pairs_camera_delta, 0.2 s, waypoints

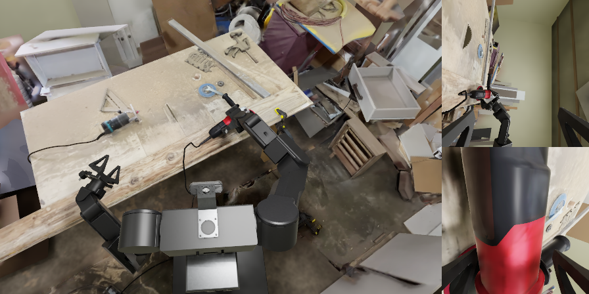R 62 -150 1368, -32 -18 93, -53 -78 -33, 84. L -452 67 1090, 39 -81 44, -17 -53 -83, 91. Camera 1214, -2 -49 -87

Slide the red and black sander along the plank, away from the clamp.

R: position x=+15 y=+8 z=+12 rotation rx=-2.1 ry=+2.3 rz=+0.5 grip=+1 | L: position x=-1 y=+0 z=+0 rotation rx=+0.0 ry=+0.1 rz=+0.3 grip=-1
